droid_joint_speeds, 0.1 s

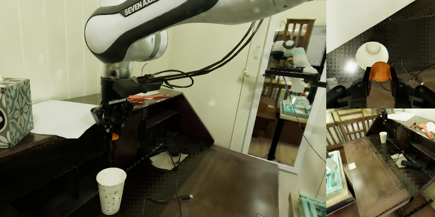R joints 68 41 -68 -99 38 115 1, 638 139 244, 3 -5 -100, -17 -98 4, 30. Camera 282 568 495, 41 -86 -28, -88 -46 10

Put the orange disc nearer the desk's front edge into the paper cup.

[-0.10, 0.11, 0.25, -0.09, 0.11, 0.24, -0.01, 1.00]
